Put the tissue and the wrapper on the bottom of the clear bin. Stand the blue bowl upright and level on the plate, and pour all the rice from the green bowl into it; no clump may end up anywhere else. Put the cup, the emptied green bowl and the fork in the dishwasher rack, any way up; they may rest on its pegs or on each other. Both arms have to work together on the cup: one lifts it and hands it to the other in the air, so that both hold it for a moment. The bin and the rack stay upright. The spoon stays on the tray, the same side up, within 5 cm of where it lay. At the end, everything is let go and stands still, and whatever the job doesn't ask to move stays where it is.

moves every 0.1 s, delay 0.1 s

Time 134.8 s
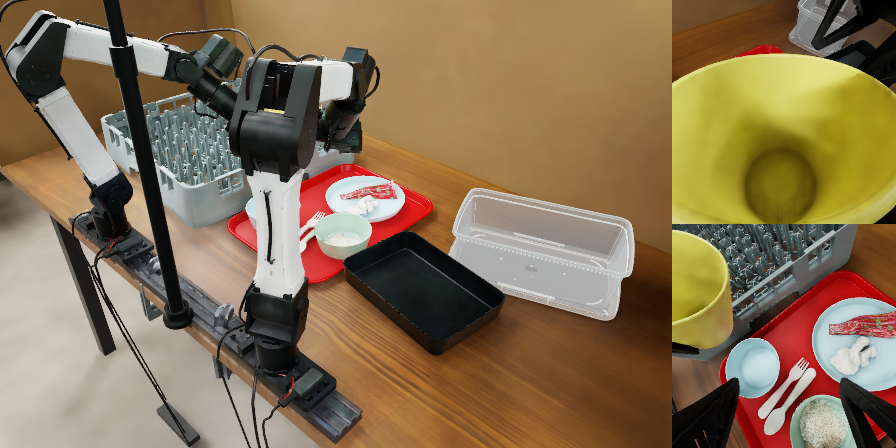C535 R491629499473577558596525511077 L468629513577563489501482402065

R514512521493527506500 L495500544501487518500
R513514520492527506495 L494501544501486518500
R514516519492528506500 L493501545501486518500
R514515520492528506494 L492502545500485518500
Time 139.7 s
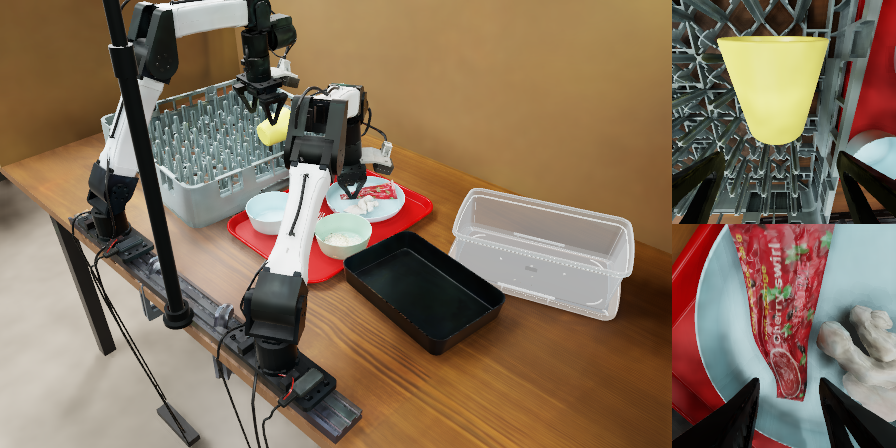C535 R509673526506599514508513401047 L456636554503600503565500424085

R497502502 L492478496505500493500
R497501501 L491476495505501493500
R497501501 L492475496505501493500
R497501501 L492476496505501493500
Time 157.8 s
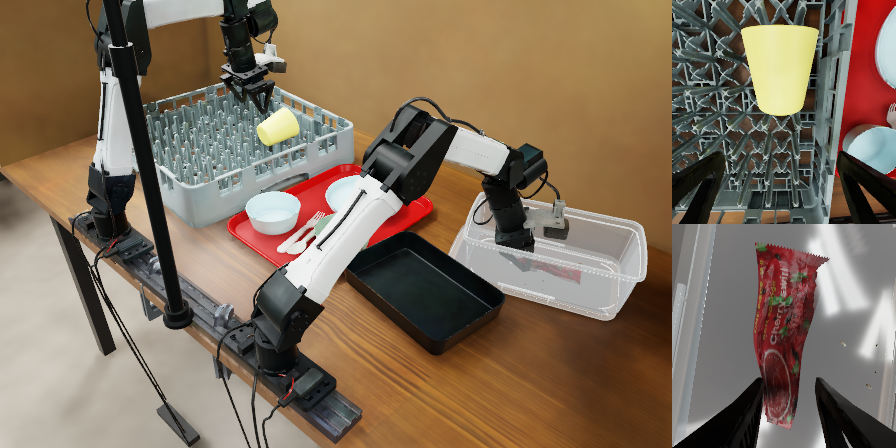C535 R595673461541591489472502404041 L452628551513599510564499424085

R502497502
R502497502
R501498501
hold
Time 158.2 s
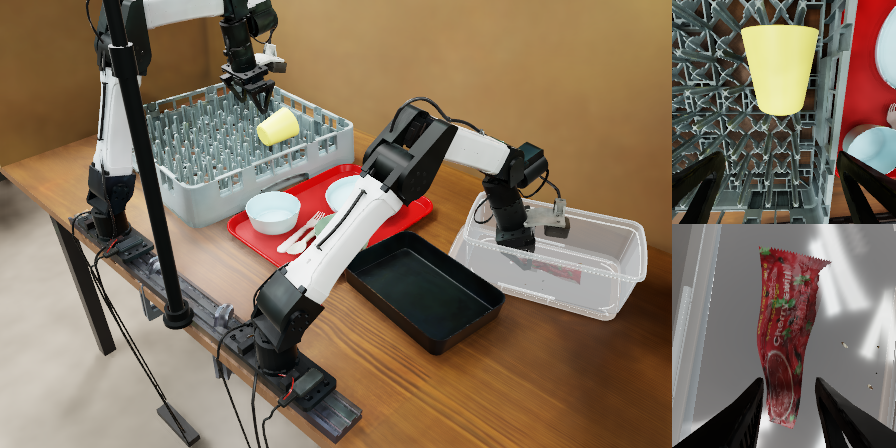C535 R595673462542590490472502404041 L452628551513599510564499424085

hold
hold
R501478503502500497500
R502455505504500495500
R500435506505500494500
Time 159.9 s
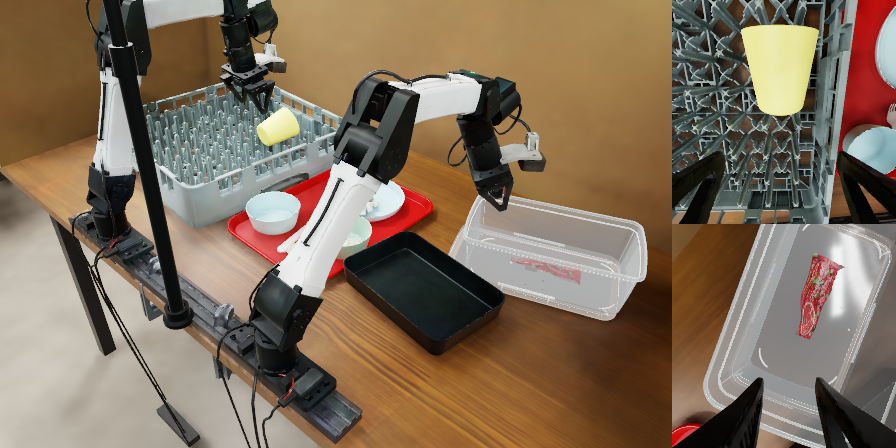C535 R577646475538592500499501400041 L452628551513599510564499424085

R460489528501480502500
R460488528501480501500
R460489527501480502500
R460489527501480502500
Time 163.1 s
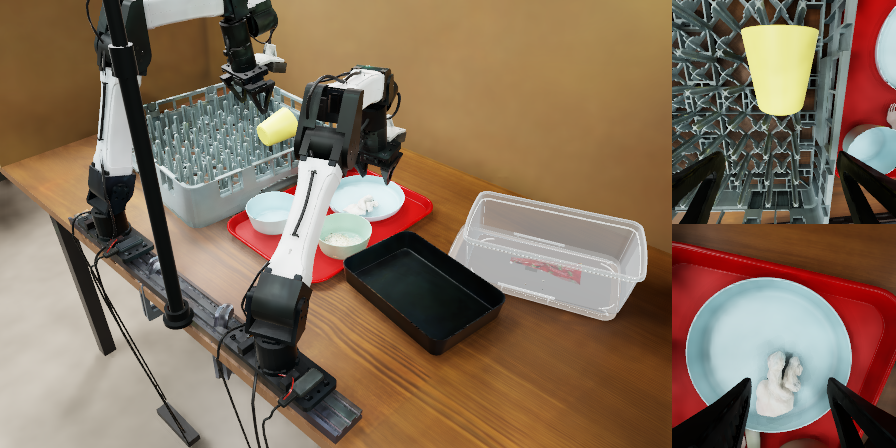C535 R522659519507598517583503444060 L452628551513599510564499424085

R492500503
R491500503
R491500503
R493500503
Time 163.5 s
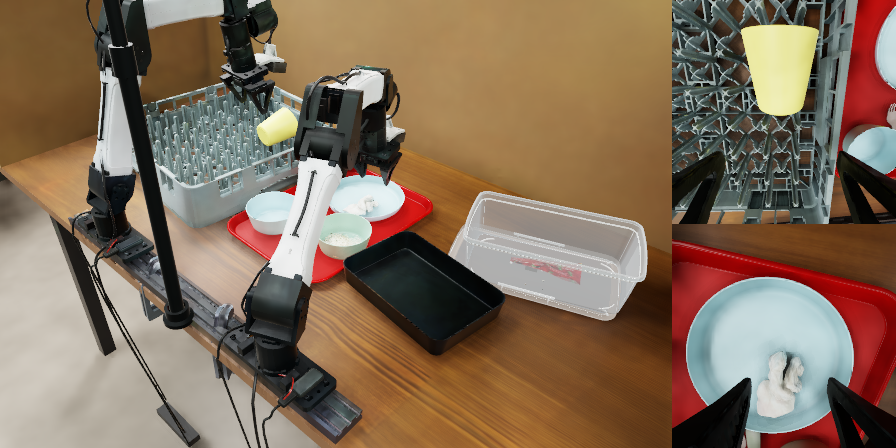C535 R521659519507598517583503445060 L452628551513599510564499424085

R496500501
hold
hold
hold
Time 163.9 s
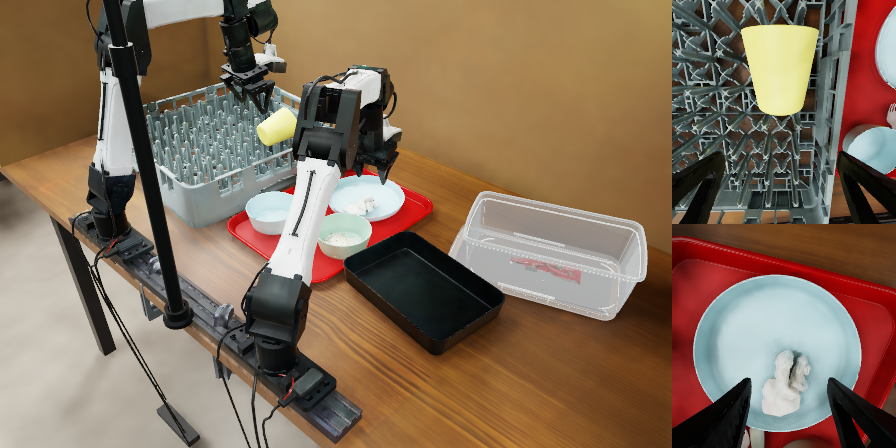C535 R520659519506598517584504446060 L452628551513599510564499424085

R500507497499503501500
R499514494497506502500
R498523492495507503500
R498530490494507503500
R497533489493506503500
R498525490494505503500
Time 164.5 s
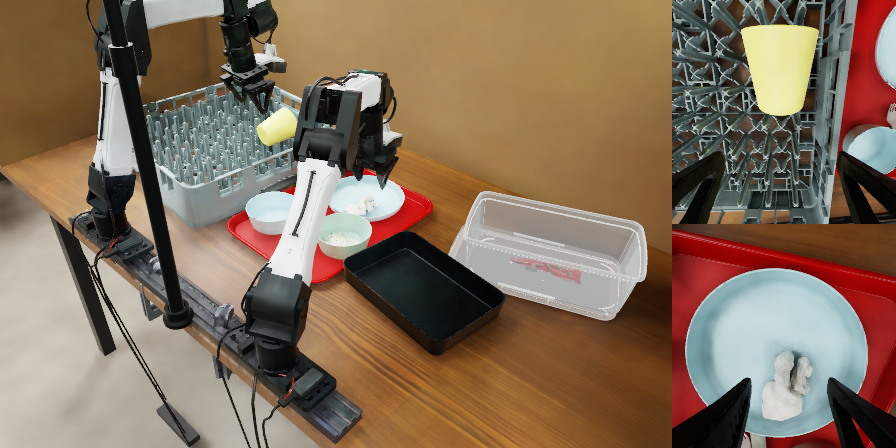C535 R519664518505599513582504443060 L452628551513599510564499424085

R499521492495504502500
R499518493496503502500
R499518493496502502500
R499519493495502502500
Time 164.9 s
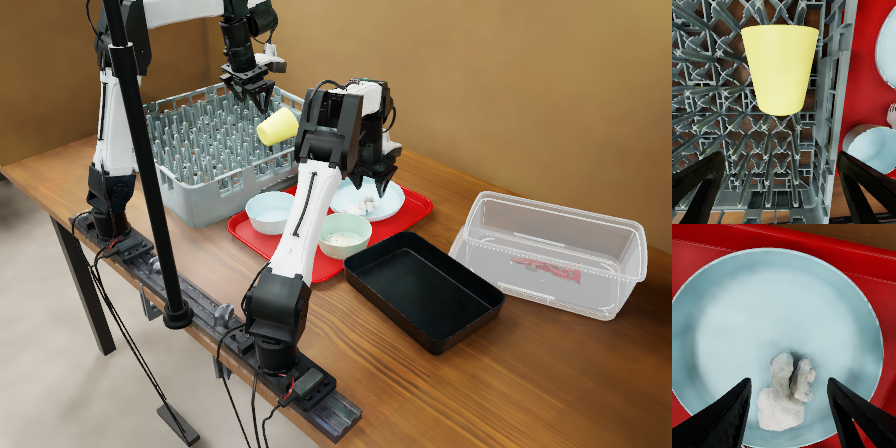C535 R519667518504599511581503442060 L452628551513599510564499424085

R499519493495502501500
R499518493496502501500
R500514494496502501500
R499511494497502501500
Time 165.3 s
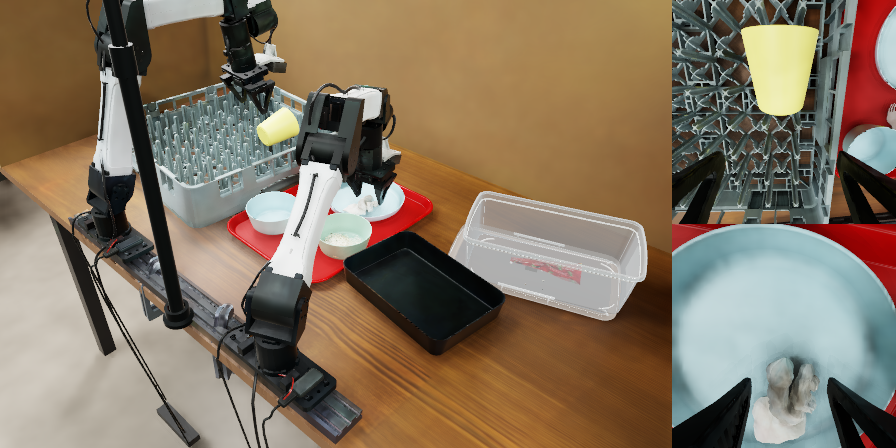C535 R518671517503600508581502442060 L452628551513599510564499424085

R499510495497502501500
R500507495498502501500
R500506496498502501495
R500506496498502500495
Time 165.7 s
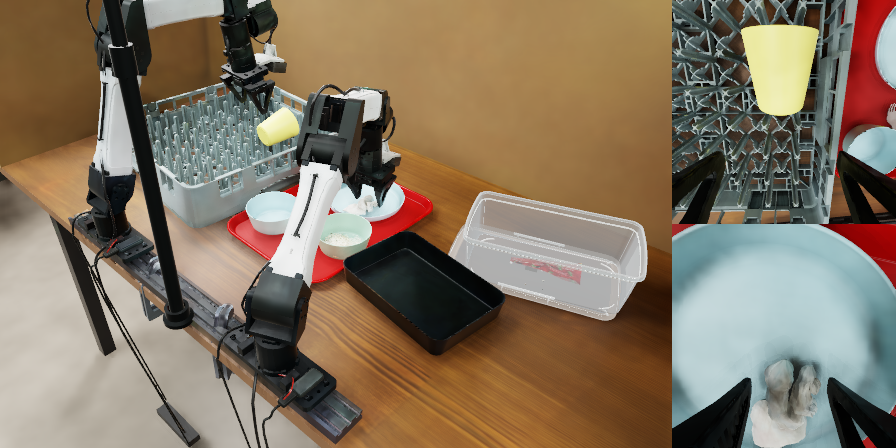C535 R518672517503600507581502442058 L452628551513599510564499424085

R500506496498502500492
R500505496499502500492
R500505496499502501492
R500503497499501501492
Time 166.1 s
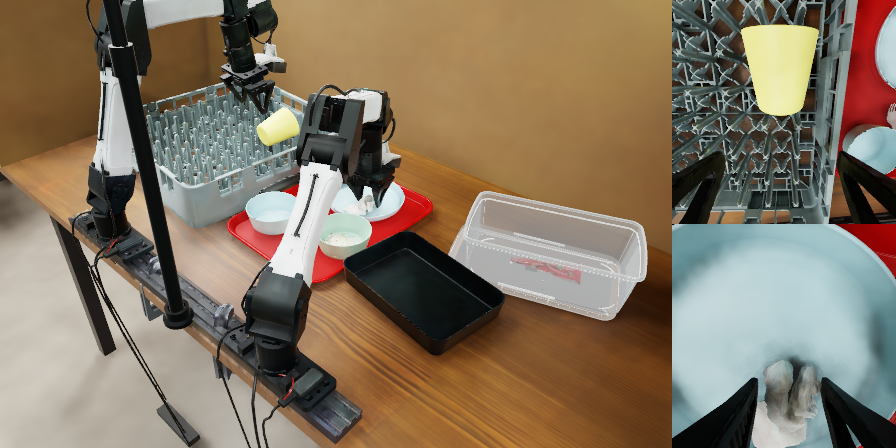C535 R518673516502600506580502441048 L452628551513599510564499424085

R501500499500501500492
R501500500500500500492
R501500499500500500492
R501500500500500500492
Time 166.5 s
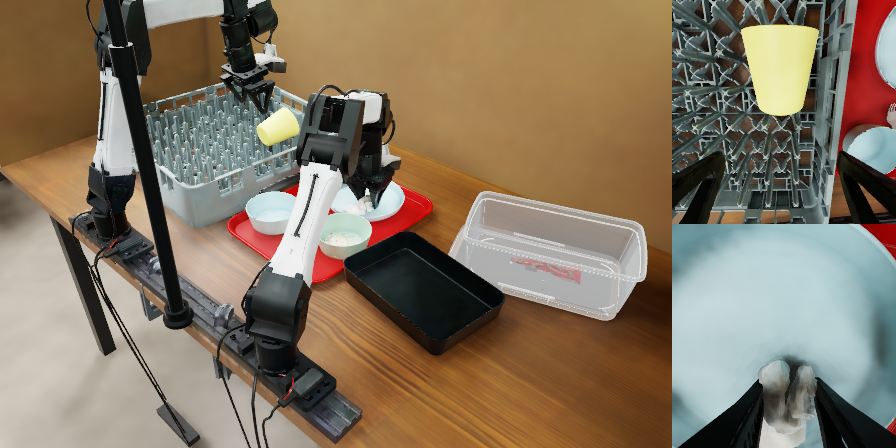C535 R518674516502600506580502440037 L452628551513599510564499424085

R501500500500500500492
R501500500500500500492
R500500500500500500492
R500500500500500500495
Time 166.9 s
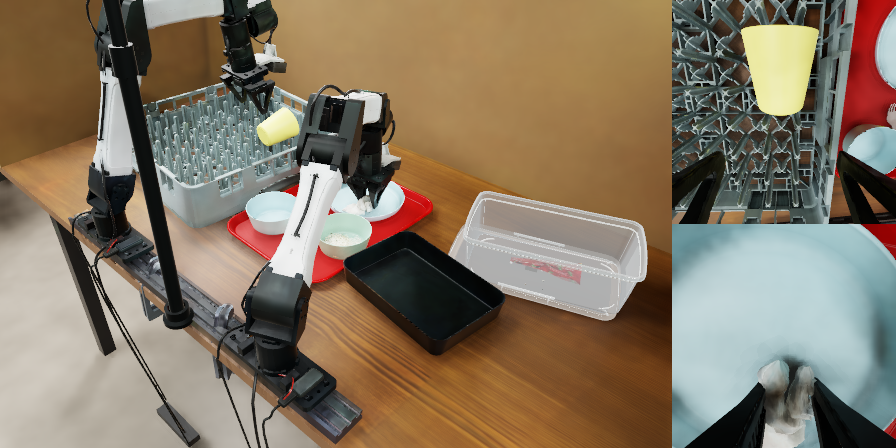C535 R518674515502600506580502440034 L452628551513599510564499424085

R500500500500500500506
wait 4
R501485502503500499500 L501501497
R502470505505500498500 L502502493501500499500
R502456507507500497500 L503504490
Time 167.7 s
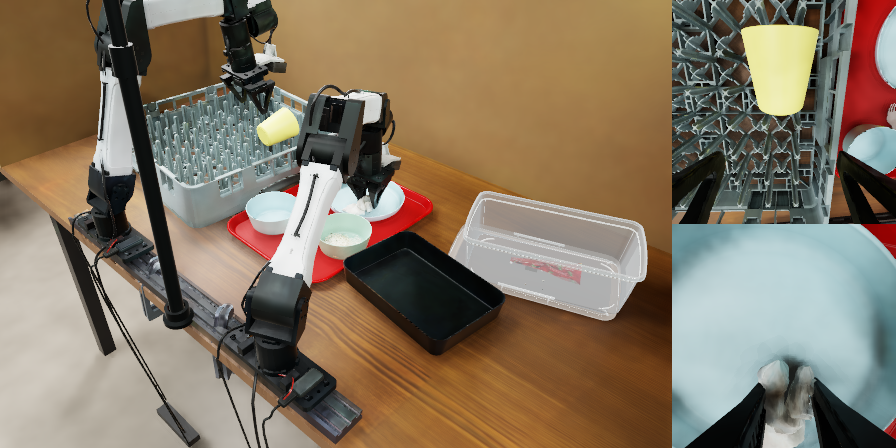C535 R518674515502600506580502440034 L452629552513599510565499424085

R504442506509500497500 L502503485502499499500
R507428508513500496500 L504498482504500498500
R508421510515499495500 L504495481505500497500
R513420504514499494500 L503496479505499497495
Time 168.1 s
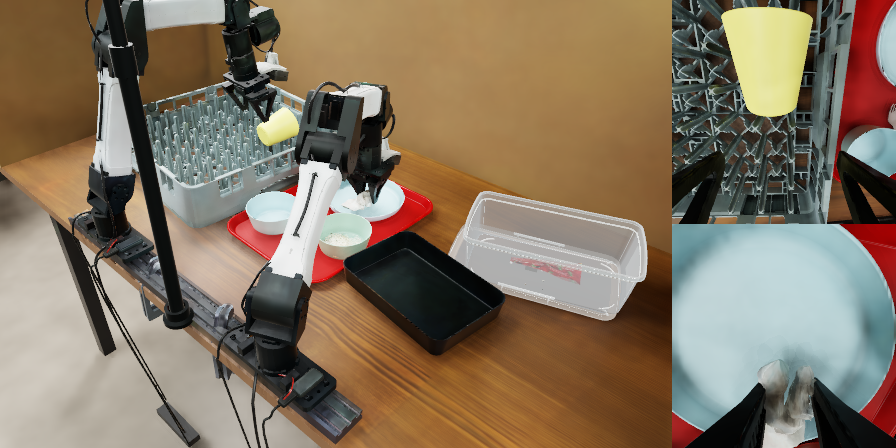C535 R517667514502600506580502440034 L453632548513599510564499424085

R517426495512498494500 L503499477505498497495
R517441494510498495500 L502499480504498498495
R521450489509498495500 L503499479505498498494
R522457484506497496500 L503501477506498498500
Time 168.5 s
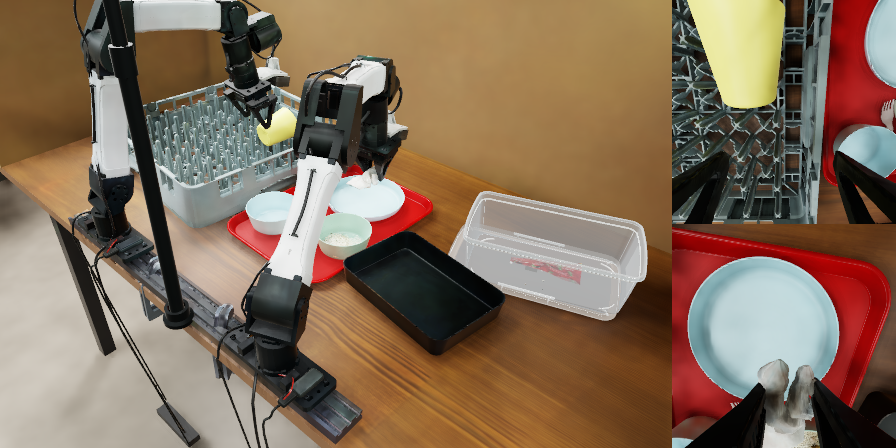C535 R522651513505599514580504440034 L455633542516598514565500424077

R525460478505496496500 L504502472506498497495
R527460476504495496500 L504502472506497497500
R528461474504494496500 L503502473506497497495
R528462474505494496500 L503503473506497497500
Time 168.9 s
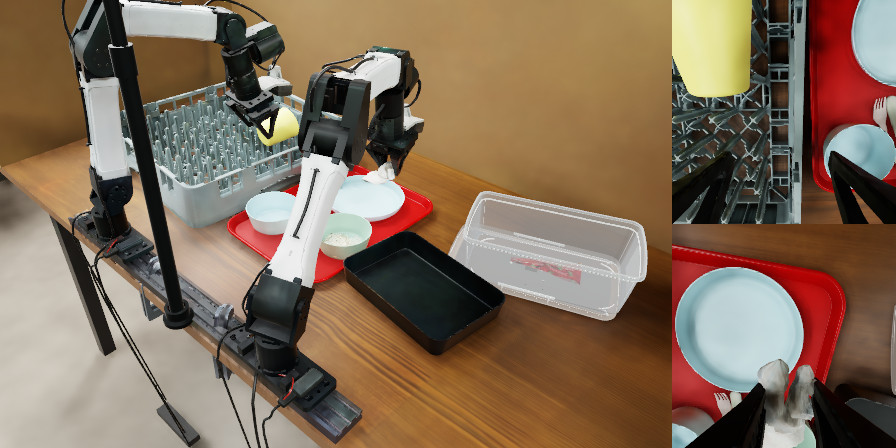C535 R530646507507599514581503441034 L457636534518597518564502423072

R528466473505494496500 L503503474506496497495
R529468472505493496500 L503503474507496497500
R529472473505493496500 L503503474507496497495
R530475473505492496500 L502504475507496497500
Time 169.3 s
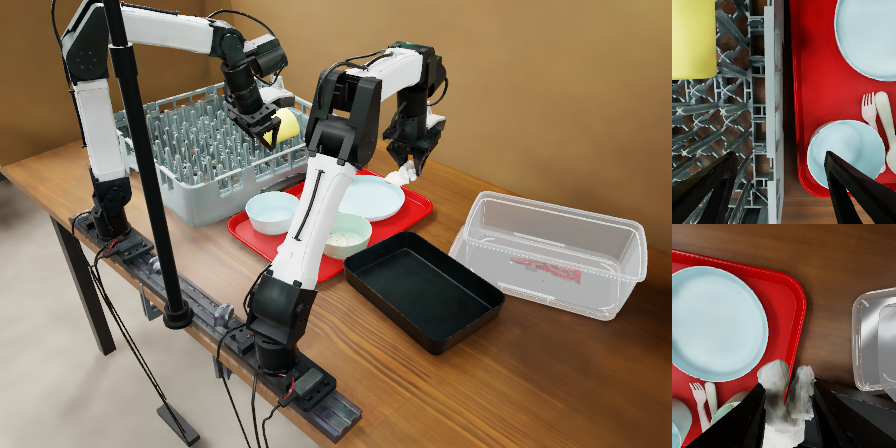C535 R540642497507599515582503443034 L460639525520595522565504424066

R530478473505492496500 L502504476506496497495
R530479473506492496500 L502504476506496497500
R530480474506492495500 L502504476507496496495
R530479474506492495500 L503504476507495496500
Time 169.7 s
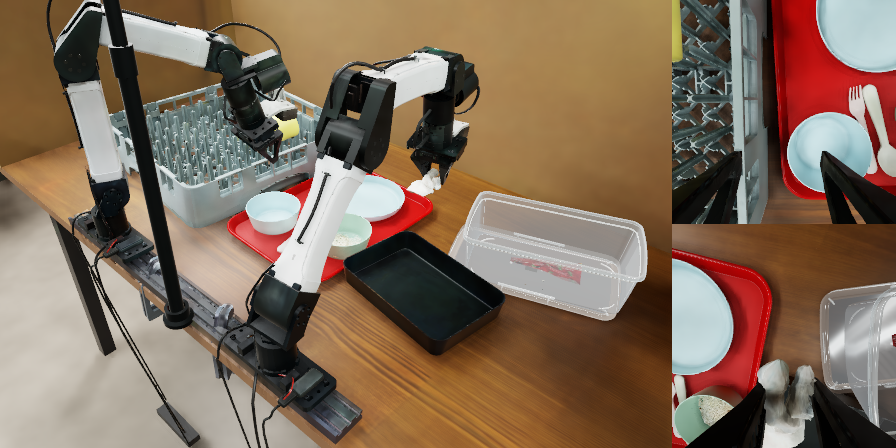C535 R552642487507598517585503447034 L462642514522594527565507424059

R530479474506492495500 L502503477507495496495
R530479474506492495500 L502503477507495496500
R531479474507492494500 L502504478507495496495
R531479476507492494500 L503503478507495495500
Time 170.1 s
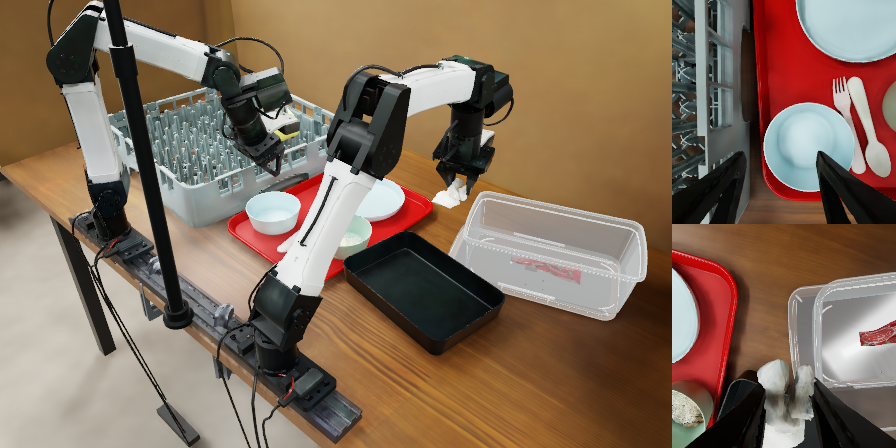C535 R562642479508598519586503449034 L464645506523592532566509425053

R531475477508492493500 L503504479507495495495
R533471479509492491500 L502505479507495496500
R525471489508493491500 L500503487506496497500
R521482488506493493500 L500505488506496497500
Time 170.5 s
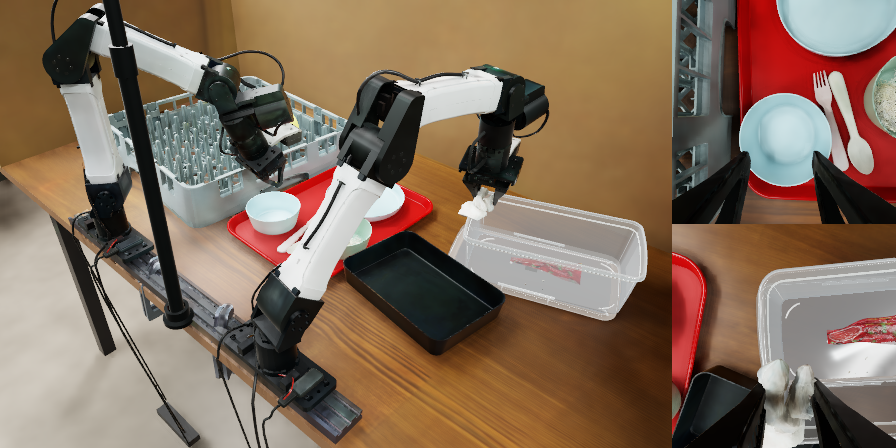C535 R573641468509597523588503452034 L466646497527589537567510426048

R521492486506493495500 L501508486506496498500
R516495490505494496500 L500509487505497499500
R513510491503495498500 L502510486505496498495
R508524496502495499500 L503509483506496497495
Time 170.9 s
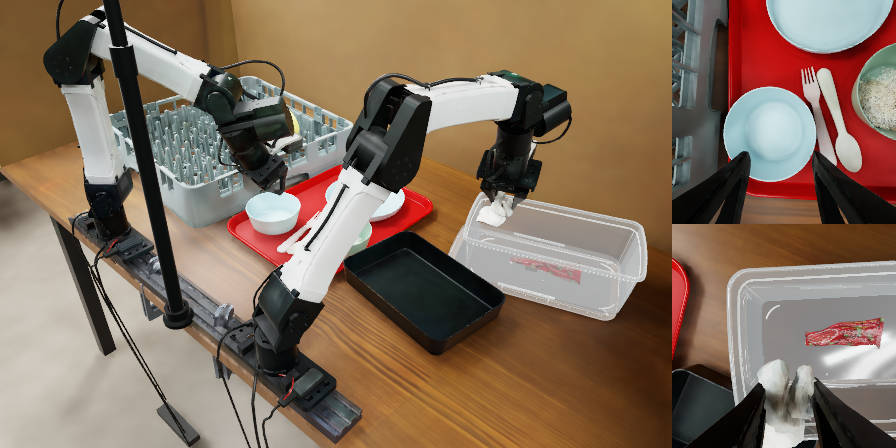C535 R579641465513595527589501455034 L468647493528587540568511428047

R503535500502496500500 L504513481507497498492
R500540502501497501500 L504516484507497498494
R499528500 L502512493506496498500
R499525500 L501512498505497499500
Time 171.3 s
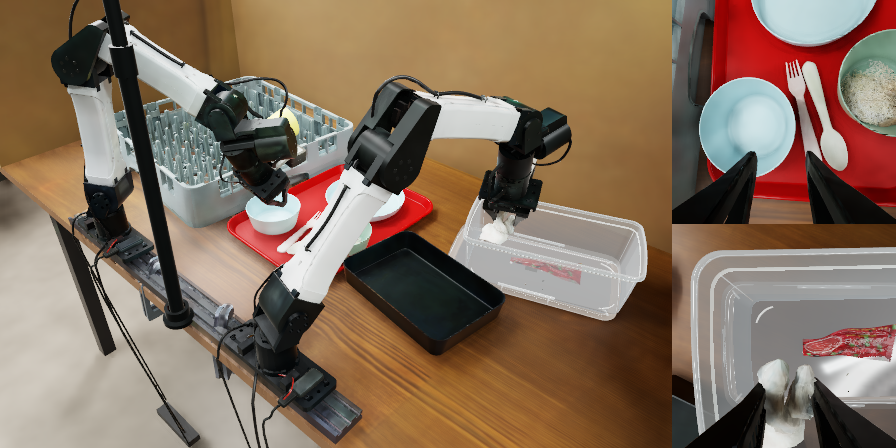C535 R580653465513595529591501458034 L470651486530585544569512429038

R501523502 L502513500505497499500
R500525502 L501516499505498499500
R498519501 L498513499504499500500
R497516501 L496507501503499501500
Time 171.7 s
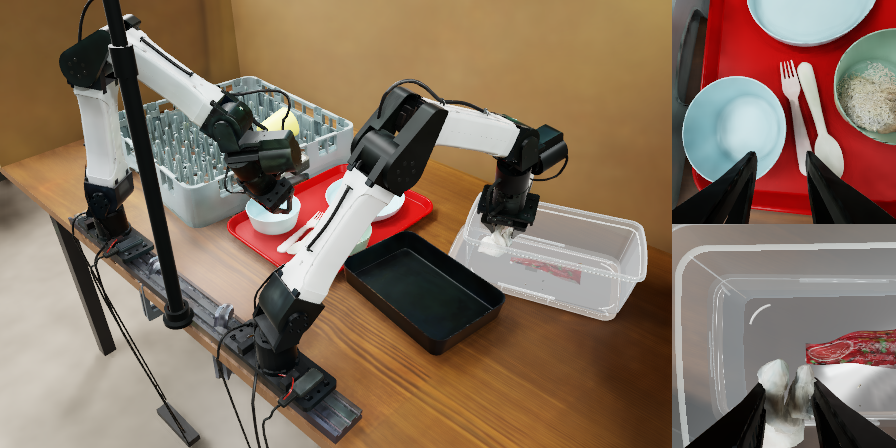C535 R581660465513595529591501458034 L472655485530584546571513430038

R499512502 L497504502503499500500
R499513503 L497503501503500500500
R498513502 L497503501503500500500
R498513502 L496503501503500501500
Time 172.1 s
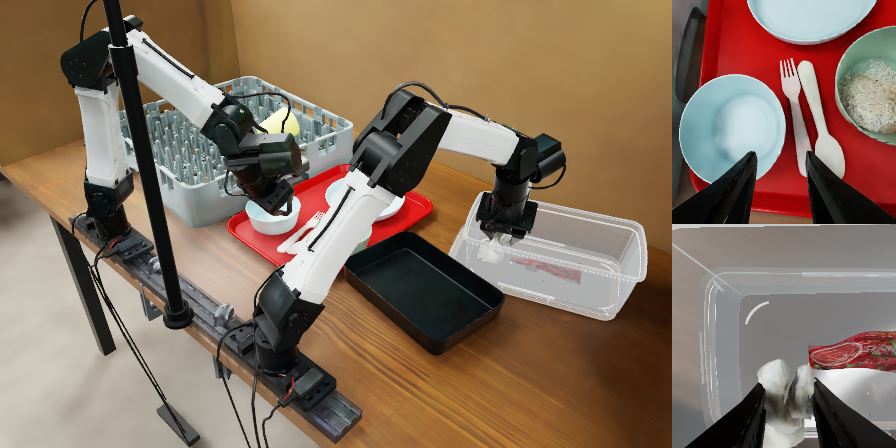C535 R581663465513595529591500458034 L472655485530583546571513431038

R499511502 L497502501
R499511502 L498502501
R498511502 L498502501
R498508501500499501514
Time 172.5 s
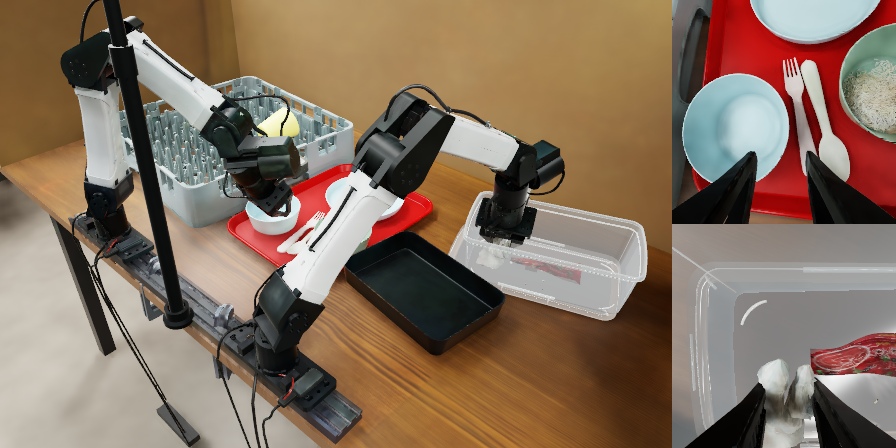C535 R581666466513595529591501458034 L471656485530583548571515431038

R498505501500499501514
R499503501501499501509
R499502501
R499502501
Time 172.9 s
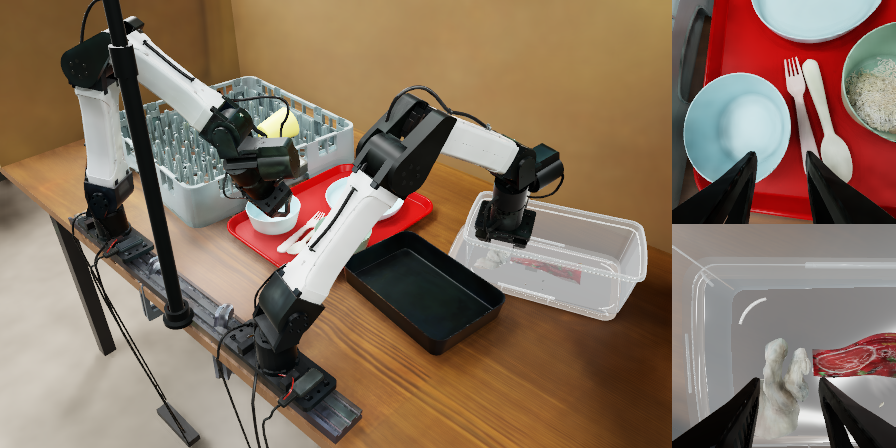C535 R581668466512595529591501458047 L471656485530582548571515431038

R499502501
R499502501
hold
hold
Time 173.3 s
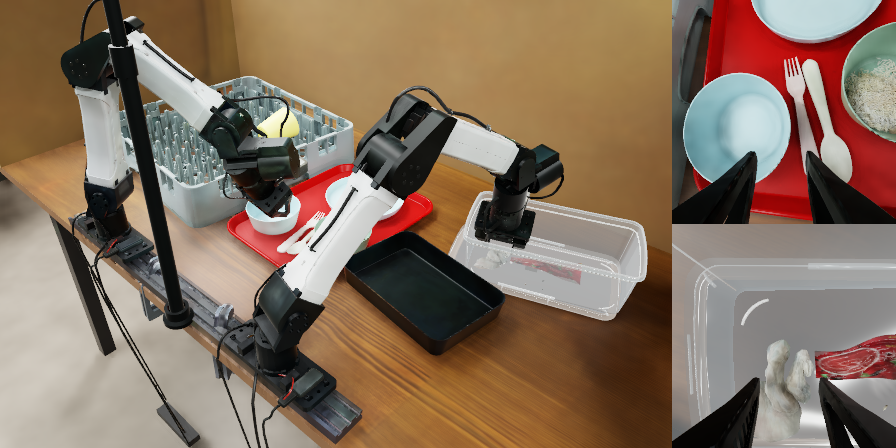C535 R581668466512595530591502458047 L471656485530582548571515431038

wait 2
R503479501501500497500
R506458503502500495500
R506437507504500492500
R511415514508500487500
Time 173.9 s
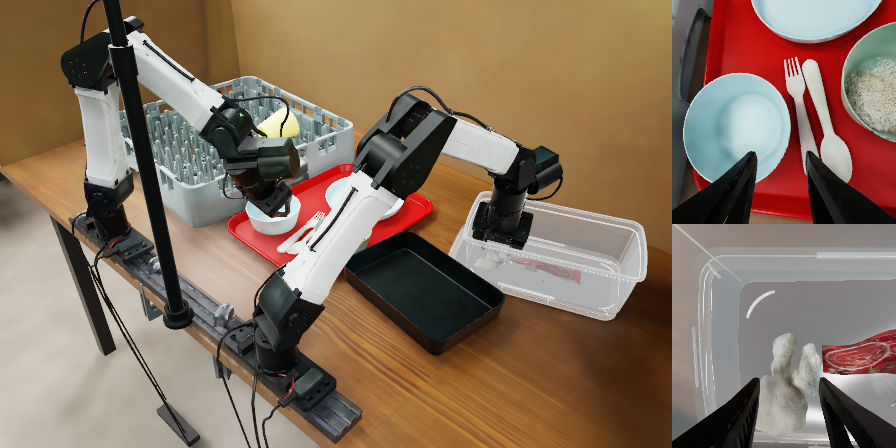C535 R579667465508596528591504459047 L471656485530582548571515431038

R512422514508500486500
R503446514505500490500
R493474512502500496500
R487491510500501500500
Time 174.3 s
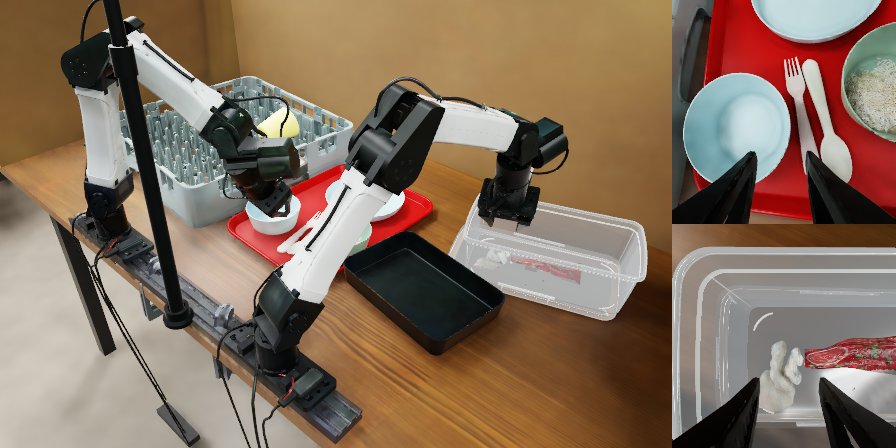C535 R581655468515594532591499460047 L471656485530582548571515431038

R489492506
R489495503499502500500
R491494504
R492493505500502499500
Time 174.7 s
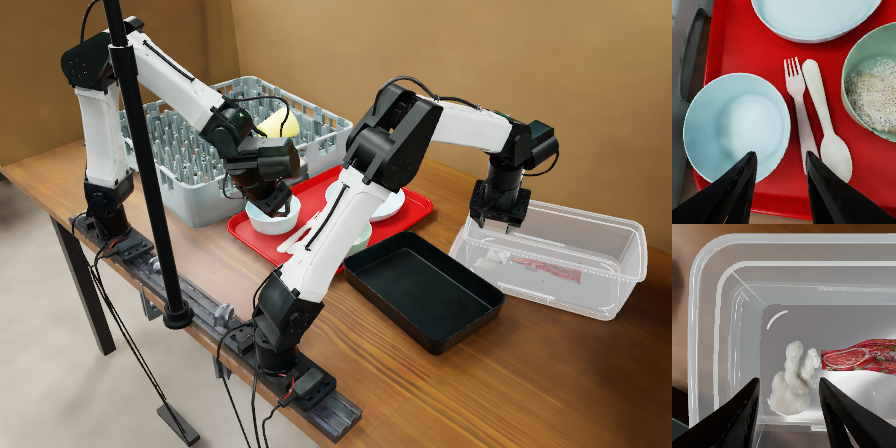C535 R577659469511594531592502460047 L471656485530582548571515431038

R494490504
R495488504
R493490505500501498500
R492489506
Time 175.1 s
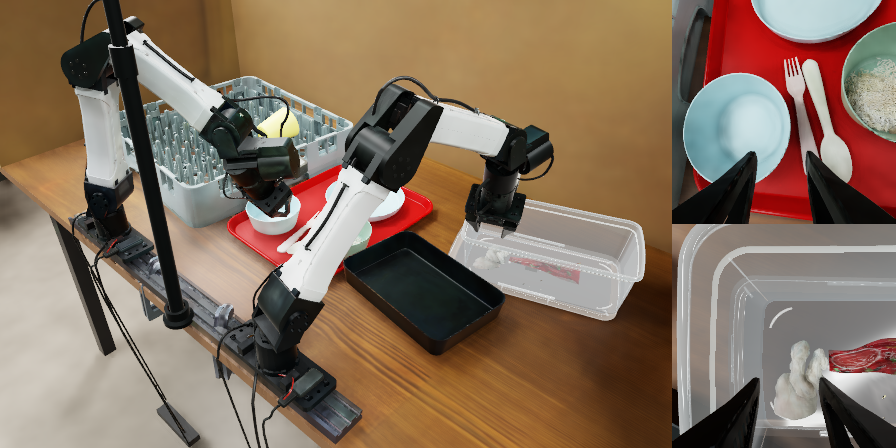C535 R575661469510595530591503460047 L471656485530582548571515431038

R492488507500501498500
R494487505
R496485504500502497500
R498484503500502497500
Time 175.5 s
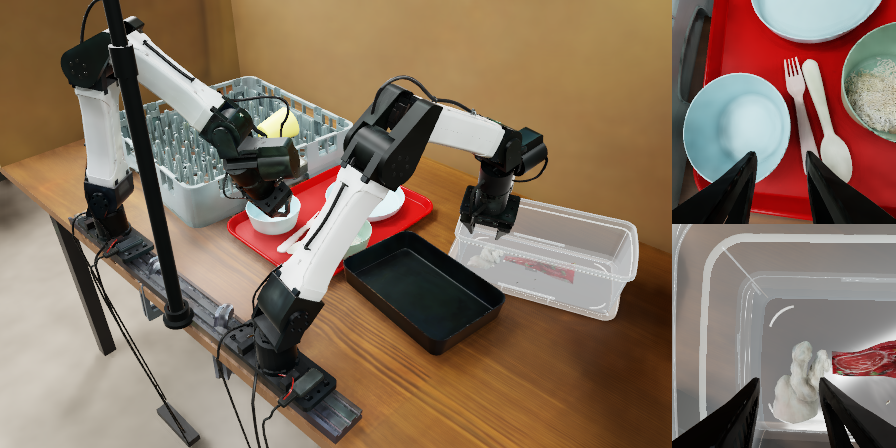C535 R573662470508595529592504460047 L471656485530582548571515431038

R499483503501502496500
R499483503501501496500
R499482503501501496500
R500482504501501496500
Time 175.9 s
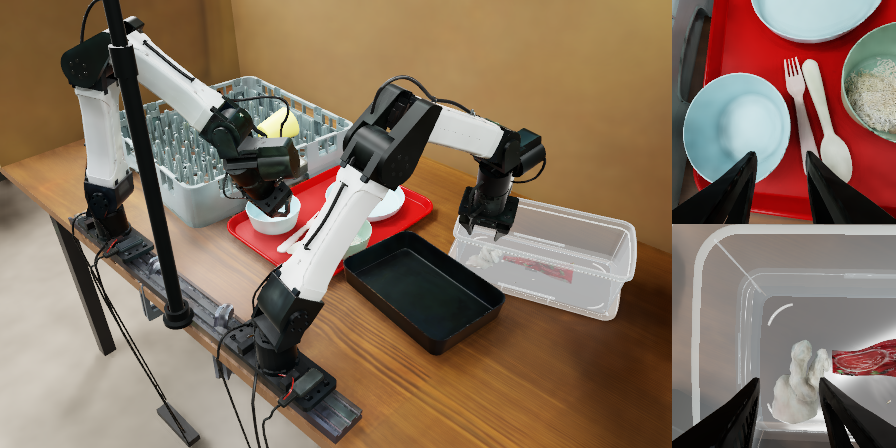C535 R573662471509595529591503459047 L471656485530582548571515431038

R501484502501501497500
R502491500
R502497498
R501500498
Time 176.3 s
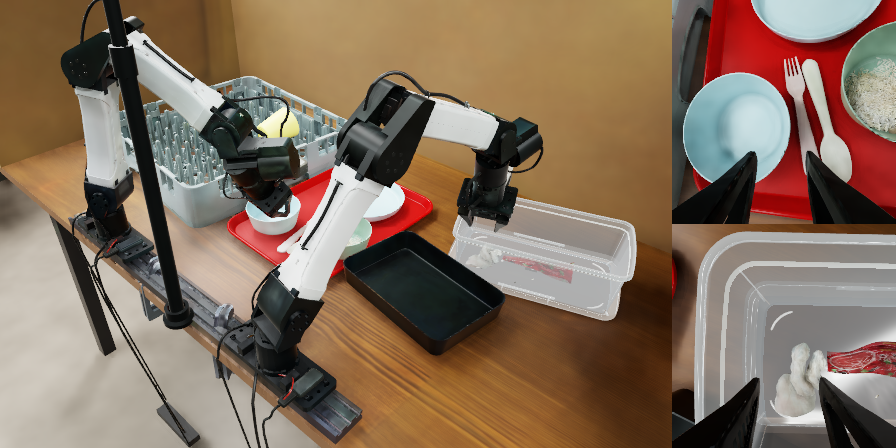C535 R573658472512595530591501459047 L471656485530583548571515431038

hold
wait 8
R505485502501500499500 L505507503
R508470504502500498500 L509514506
R512468507503500496500 L506514507
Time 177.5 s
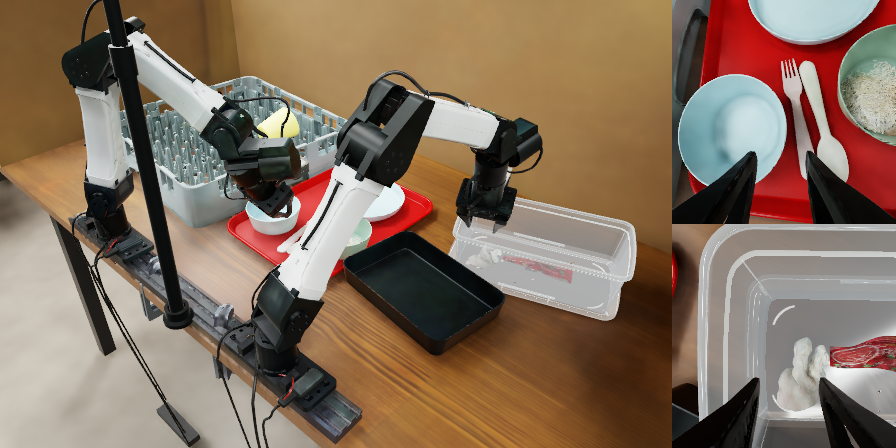C535 R572656471510595528591502459047 L473658485532582548571513431038

R511464506504499495500 L504516510501501502500
R507462502503499497500 L505516514
R508457502503499496500 L505518515
R495466498506495497500 L502517514500501503500
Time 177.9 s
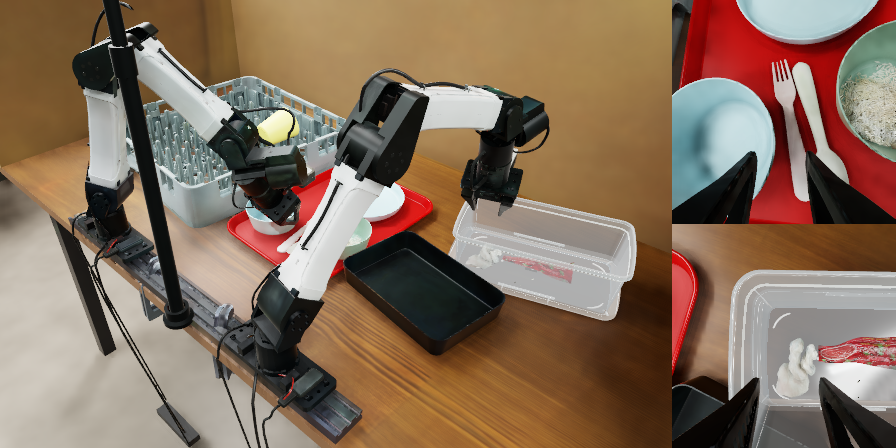C535 R573647472511595529591502459047 L475662487532582548571513431038

R479481492508491499500 L502515512
R477493491506491501500 L501509510
R472499493508488501495 L501508508
R467503494510486501495 L501507508
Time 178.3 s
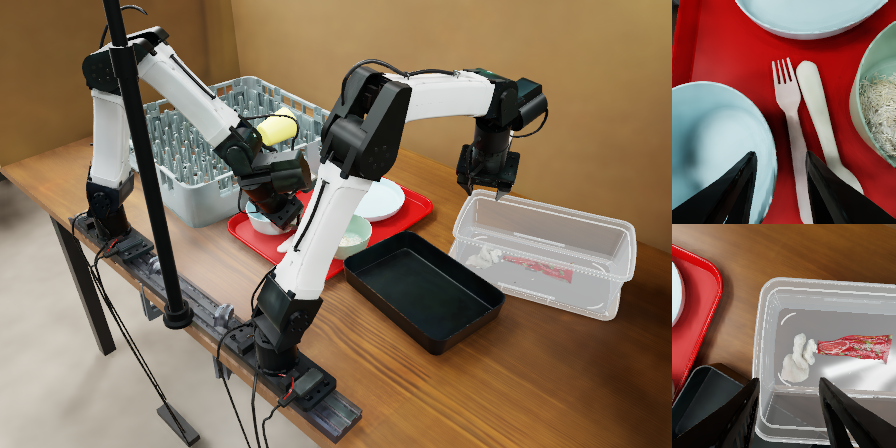C535 R568638469513592537594501465046 L477667490532582547570513430038

R458502491512484502494 L500506507
R456496492514482500500 L499504506
R456494493515481500500 L499501505
R455496493515481500500 L500501505
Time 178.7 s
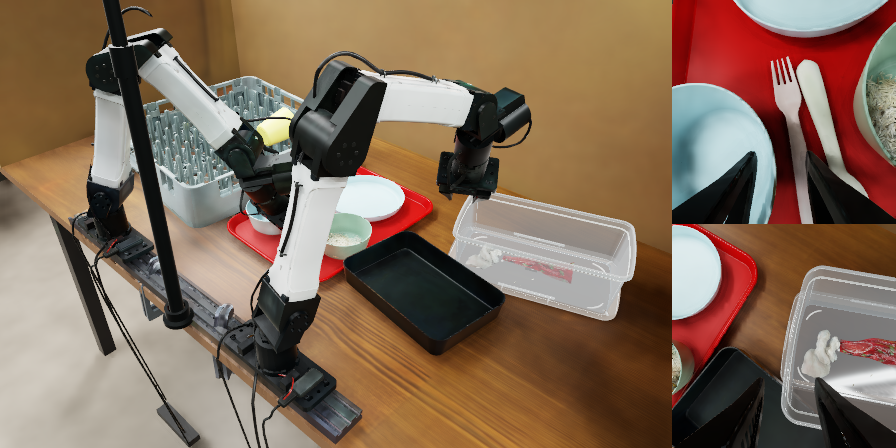C535 R554637465507587548598503479040 L477668490531583547570514430038

R456497494515481500495 L500500505501499501495
R455498494515481500495 L500500505501499501495
R469499498512485501500 L500500504501500500492
R472499499511486501500 L501499503501500500492
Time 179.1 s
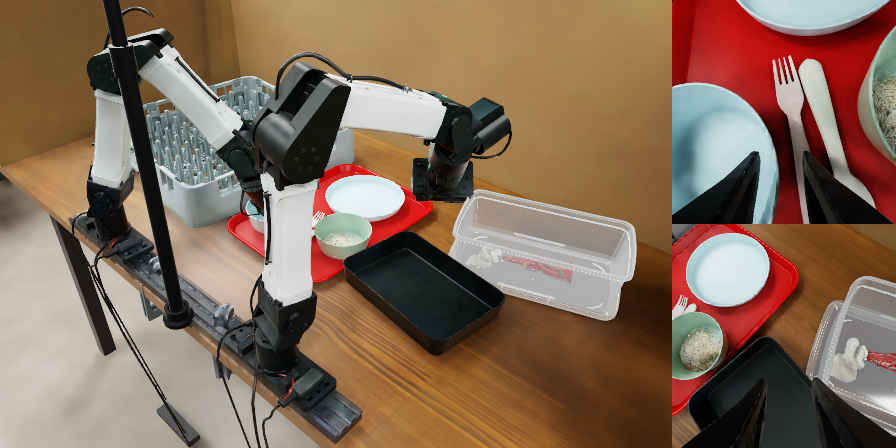C535 R542634462500580560600503496036 L477669491530583547570514430031

R473501498510487501500 L501498502500500500492
R471501496510488501500 L500499501500500500492
R480500499508491500500 L500499501500500500492
R484500500508492500495 L500499500500500500492
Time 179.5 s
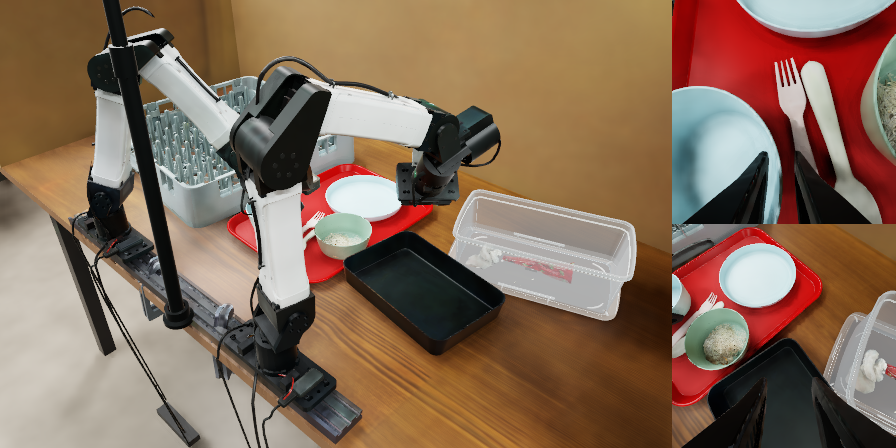C535 R534633460494576565600503506036 L477669491530583547570515430018

R485502500507492501495 L501499500500500499492
R484503498506493502500 L500499500500500499493
R485503499506493502500 L500499500500500500495
R486504498505494502500 L500499500500500500495
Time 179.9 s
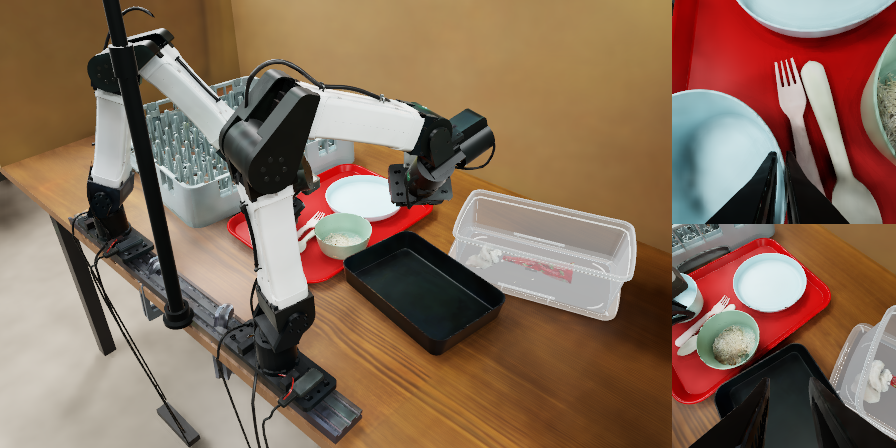C535 R531632460492572569599501511032 L477669491530583547570515430007

R486504498505494502500 L500499500500500499495
R486504498504495502500 L500499499500499499495
R487504498504495502500 L500499499500500499495
R490505499503496503500 L500499499499500499506
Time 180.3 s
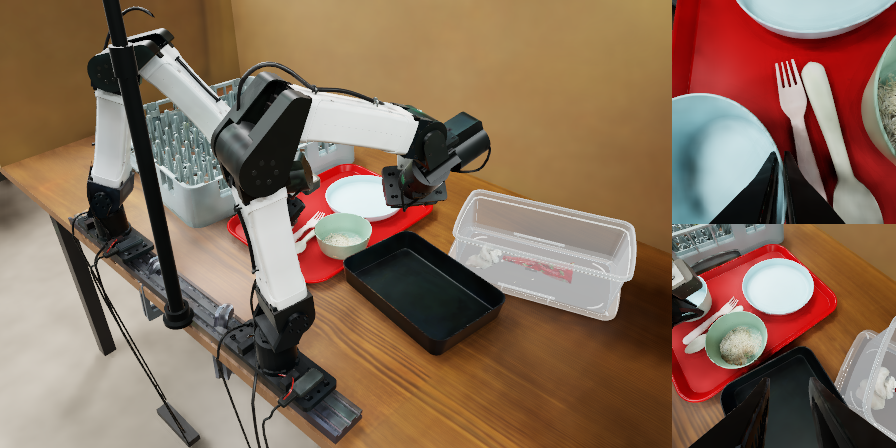C535 R528631459490570570599499515032 L477669492530582548569515430006

R492506500503497503500
R494506500502498504500
R495506499502498504500
R496506500501498503500
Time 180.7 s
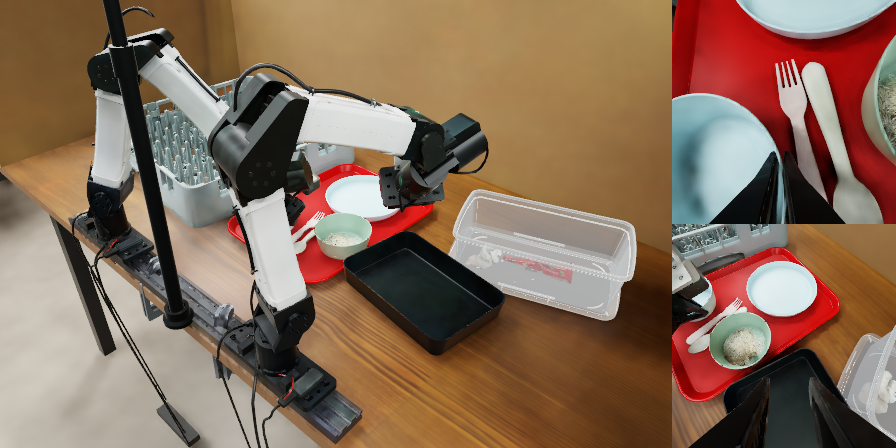C535 R527631459489569571599499516032 L477669492530582548569515430006

R496506500501498503500
R496506500501499503500
R497506500500499503500
R499504500
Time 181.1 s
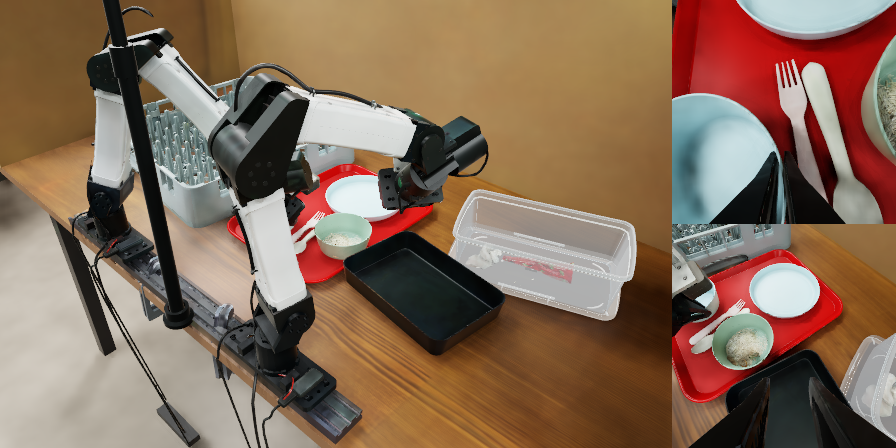C535 R526632459487568572598501518032 L477668492531582548570515430006

R500503500
R501503500
R501502500
hold
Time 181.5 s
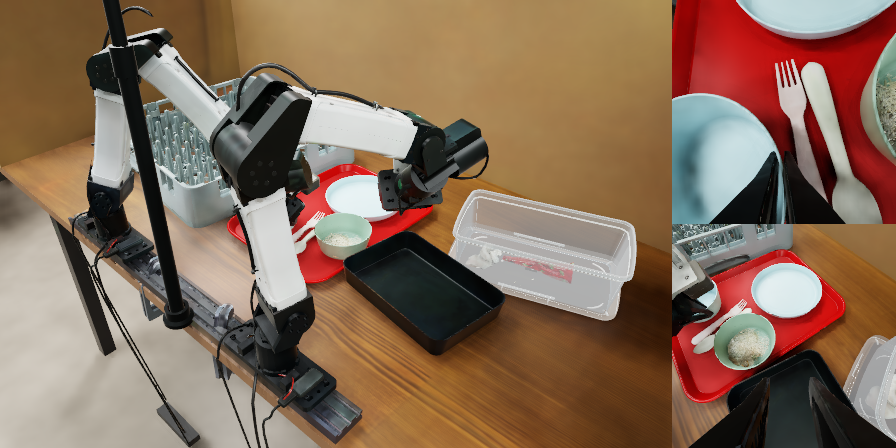C535 R526633459486568572598502518032 L477668491531582547569514430006

hold
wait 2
L507478499500499496500
L513455499499500492500
L516434499500499490500
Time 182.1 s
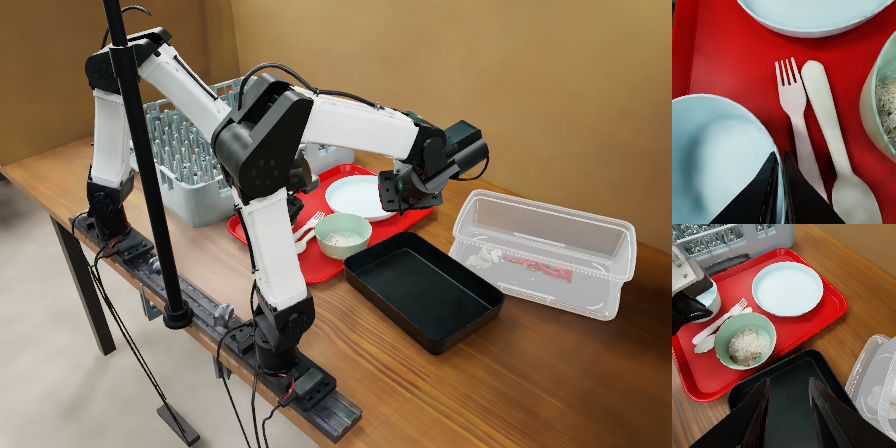C535 R526633459485568572598502518032 L476667491530583546569514429006

L520420500501499488500
L523445506502499494500
L527473510503499500500
L531495516503499503500
